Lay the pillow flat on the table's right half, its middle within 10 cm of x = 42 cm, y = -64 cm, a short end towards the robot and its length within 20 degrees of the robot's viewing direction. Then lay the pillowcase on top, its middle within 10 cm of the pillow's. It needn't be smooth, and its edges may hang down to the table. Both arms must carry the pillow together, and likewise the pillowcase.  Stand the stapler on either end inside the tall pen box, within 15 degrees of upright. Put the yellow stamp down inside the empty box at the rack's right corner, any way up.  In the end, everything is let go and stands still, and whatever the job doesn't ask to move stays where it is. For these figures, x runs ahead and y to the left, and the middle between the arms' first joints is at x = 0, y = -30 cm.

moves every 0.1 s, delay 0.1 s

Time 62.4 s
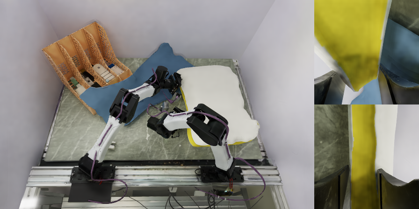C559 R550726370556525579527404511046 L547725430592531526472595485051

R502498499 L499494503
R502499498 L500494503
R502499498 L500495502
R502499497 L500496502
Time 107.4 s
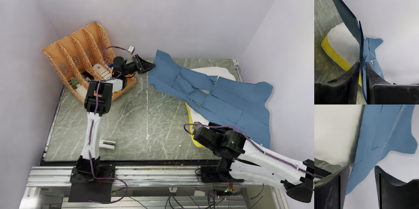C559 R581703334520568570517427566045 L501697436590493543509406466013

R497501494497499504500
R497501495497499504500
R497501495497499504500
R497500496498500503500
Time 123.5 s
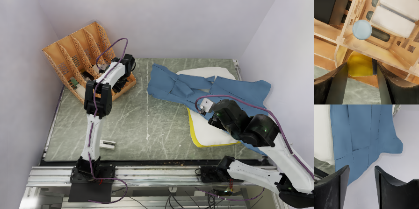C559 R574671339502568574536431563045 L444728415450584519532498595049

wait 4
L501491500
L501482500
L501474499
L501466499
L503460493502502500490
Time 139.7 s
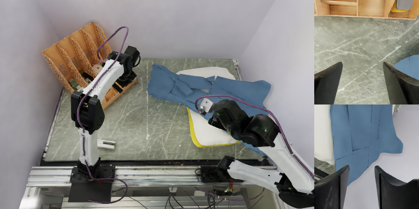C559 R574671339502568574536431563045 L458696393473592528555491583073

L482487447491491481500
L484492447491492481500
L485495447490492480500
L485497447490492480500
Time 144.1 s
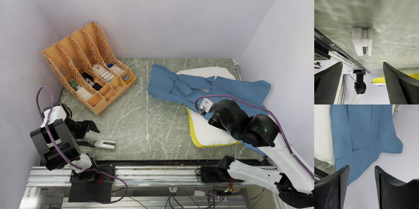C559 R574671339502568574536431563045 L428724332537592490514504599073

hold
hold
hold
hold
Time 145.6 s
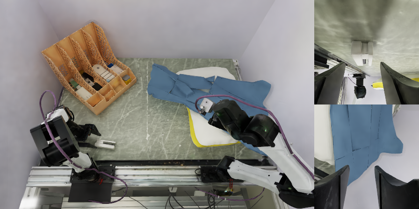C559 R574671339502568574536431563045 L429731332536593491514504599063

L498517501
L498514501
L498511500
L498508500
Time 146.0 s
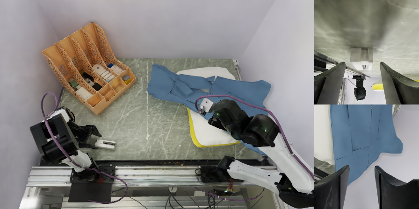C559 R574671339502568574536431563045 L429734332536593492514503599063

L499507499
L499507498
L499507498498499500460
L500506498498499500460
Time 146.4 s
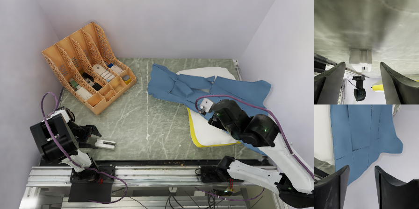C559 R574671339502568574536431563045 L428735332536593492514503599052

L499504499499499500460
L499502500500499500465
L499502500500499500465
L500502500500500500465
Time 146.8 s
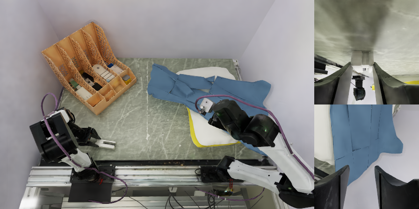C559 R574671339502568574536431563045 L429735332537592492513504599037

L500502500
L500502500
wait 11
L500491499
L500481499
L500463501
L499444503
L499432511504502505490
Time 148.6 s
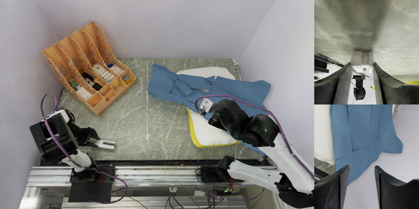C559 R574671339502568574536431563045 L428731331536593490513505599037

L500429514507504508490
L504435514508507512490
L506439514508508515490
L503442518510509518490
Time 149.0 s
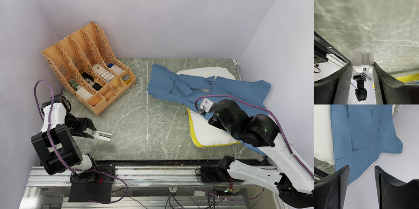C559 R574671339502568574536431563045 L426715338524597498521496598037

L501444522512508519490
L498446524513508520490
L497448525514507521490
L496451525515508522490
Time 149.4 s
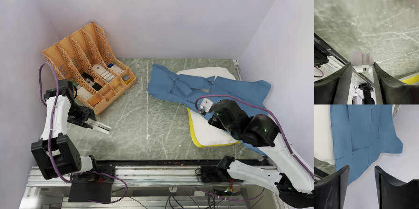C559 R574671339502568574536431563045 L426702347506600508534491594037

L494453526517508523490
L493455527518508523490
L492456529519508523490
L491457533521508523490
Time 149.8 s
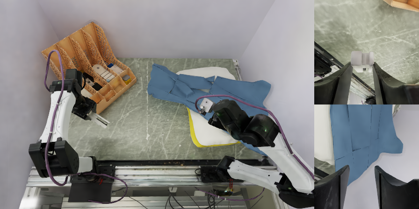C559 R574671339502568574536431563045 L426694353487598518547490588037

L491458536523509524490
L490461537524510524490
L490462539525511525490
L490464540526511525490
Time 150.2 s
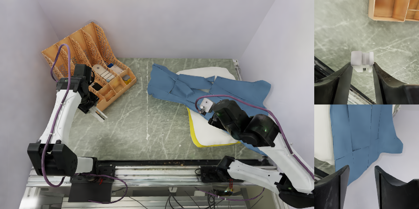C559 R574671339502568574536431563045 L425689362472590532558490581037

L490467539526511525490
L490473538525511526490
L490475538524512526490
L491474540525511525490
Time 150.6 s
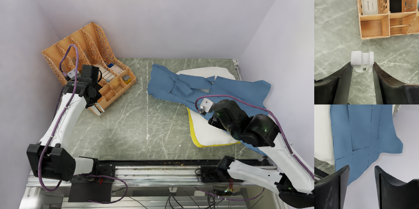C559 R574671339502568574536431563045 L424689370459577549571492570037

L492472539525511523490
L493469534524508519490
L495466531523507516490
L496464528522506513490
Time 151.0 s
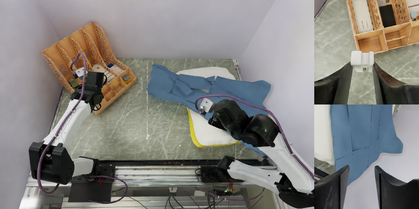C559 R574671339502568574536431563045 L422691377453563561579499561037

L498465525521505511490
L498467522519504510490
L499467519518503508490
L500467518518503508490
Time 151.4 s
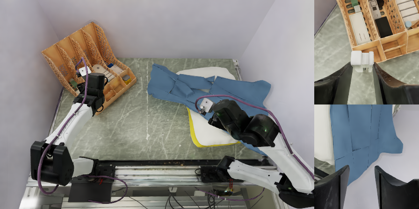C559 R574671339502568574536431563045 L422691382451554569582502557037

L500467518517503507490
L501468517517503507490
L501467514515502505490
L501467511514501503490
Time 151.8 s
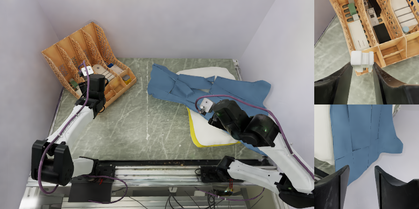C559 R574671339502568574536431563045 L422691384451548572584504554037

L501468509513500502490
L501470508512500501490
L501471506511500501490
L501474505510500500490
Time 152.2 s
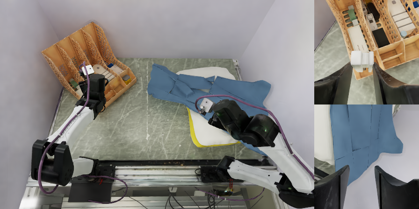C559 R574671339502568574536431563045 L422688386451544575585504553037

L501479504508500500490
L501486503505500499490
L501494502
L501498502
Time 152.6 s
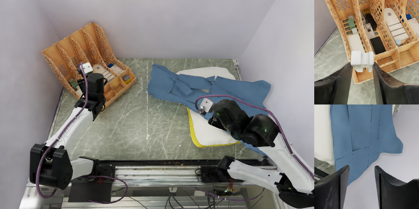C559 R574671339502568574536431563045 L422684386450538578584500554037

L501498501
L501498501
L501499501
L501498501
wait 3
L501504500
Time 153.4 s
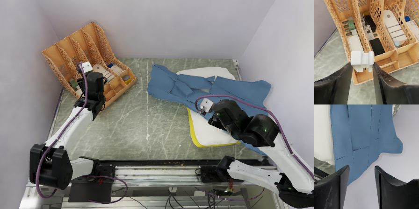C559 R574671339502568574536431563045 L422682387450538578584499554037

L501503500
L501503500
L500502500
hold
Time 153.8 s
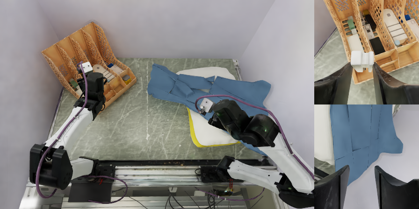C559 R574671339502568574536431563045 L422683386451538578585500553037

hold
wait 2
L500510501
L501518502
L501529502
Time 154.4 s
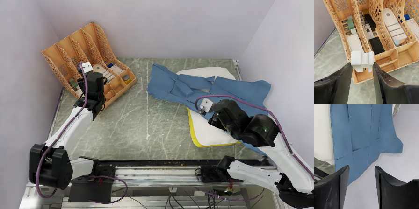C559 R574671339502568574536431563045 L422683387451538578585500553037

L501539501
L500545499
L500544500
L500540501
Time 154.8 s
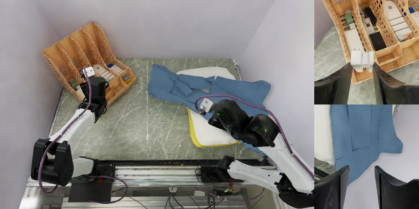C559 R574671339502568574536431563045 L422694387451540577585501553037

L500537501
L500527501
L500523501503500500490
L499519501503500500490
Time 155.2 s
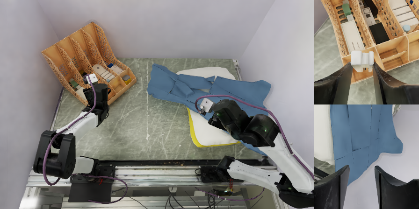C559 R574671339502568574536431563045 L422703387451540577585501553037

L499517500
L499519497
L499517497
L499518496
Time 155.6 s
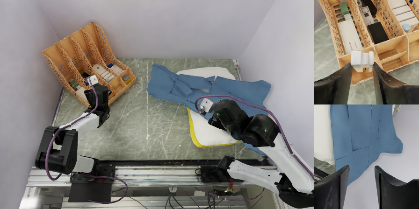C559 R574671339502568574536431563045 L423706388451539578585499553037

L499519496
L499518495
L499517495
L499516495
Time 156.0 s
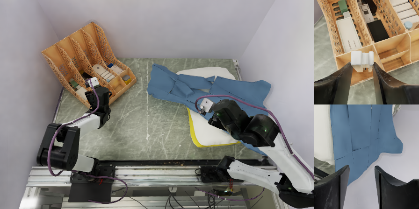C559 R574671339502568574536431563045 L423709388451539578585499553037

L498516495
L498514495
L498512495
L498510494
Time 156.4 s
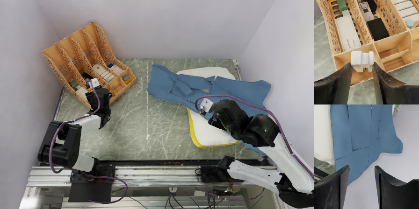C559 R574671339502568574536431563045 L423710388452538579585499553037

L498509494
L498510493
L498511493
L498509494
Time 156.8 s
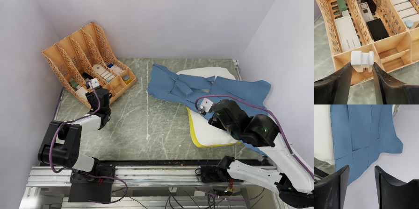C559 R574671339502568574536431563045 L423711387452538579585499553037

L499505497
hold
hold
hold
